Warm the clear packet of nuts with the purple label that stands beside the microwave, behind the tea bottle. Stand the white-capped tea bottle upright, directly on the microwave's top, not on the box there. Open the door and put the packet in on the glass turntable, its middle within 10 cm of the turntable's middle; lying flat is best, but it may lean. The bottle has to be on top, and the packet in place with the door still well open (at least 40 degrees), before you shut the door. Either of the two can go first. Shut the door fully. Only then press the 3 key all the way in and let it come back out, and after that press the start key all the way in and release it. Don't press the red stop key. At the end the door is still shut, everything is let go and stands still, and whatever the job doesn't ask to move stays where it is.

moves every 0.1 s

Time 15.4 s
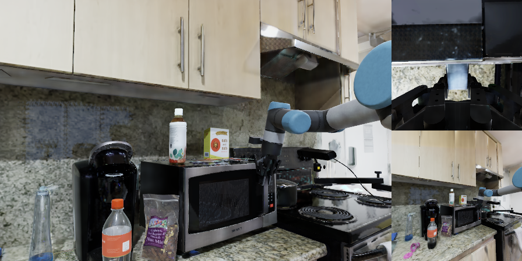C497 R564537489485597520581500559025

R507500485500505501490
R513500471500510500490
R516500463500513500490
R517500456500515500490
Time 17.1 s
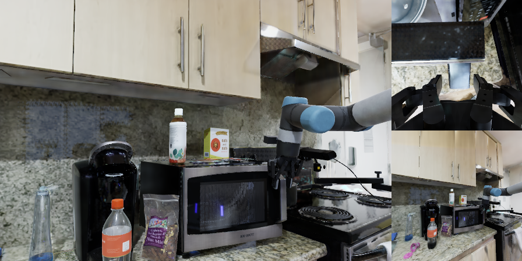C497 R573536466491597523594500535048

R501461500
R500445501
R491440504499500500500
R481448508497500499500
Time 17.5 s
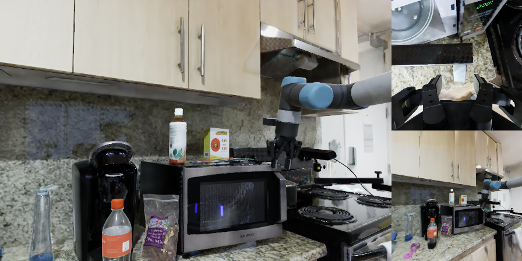C497 R571518466491597523594500535048

R458469515494500498500
R442485521491500496500
R431501525489500496500
R432504525488500495500
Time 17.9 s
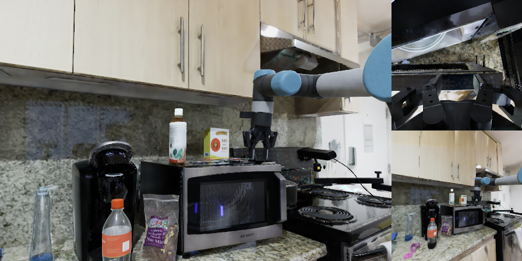C497 R552512474495599512594500535048

R447520516489500496500
R461533508490499496500
R485535493493502498500
R497526485496505498500
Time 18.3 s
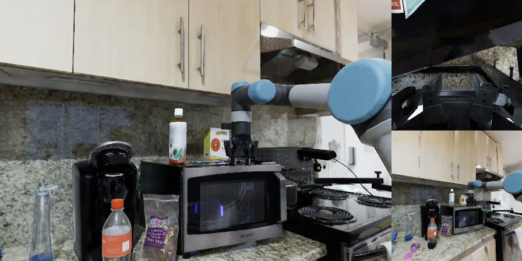C497 R540522475499600501594500534048

R511513470498511499500
R514505463500514500500
R517499452500521500500
R516499446500525500500
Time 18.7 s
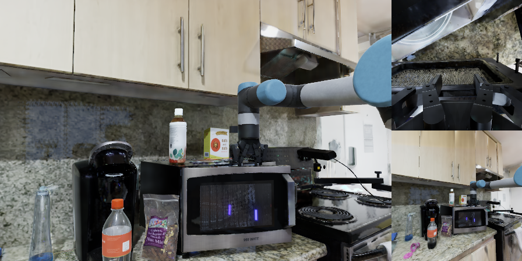C497 R545524461500600500599500515048

R512499440500530500500
R507499437500530500500
R499499436501531500500
R494499436500531500500
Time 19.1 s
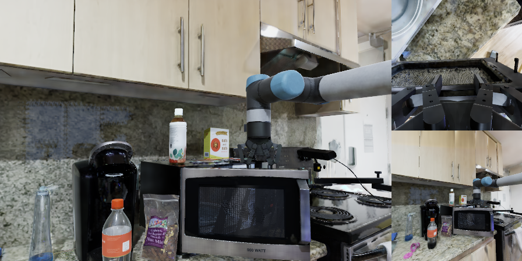C497 R547524439500600500597500477048

R487499438500530500500
R483500440500530500500
R479500447500527500500
R478500452500525500500
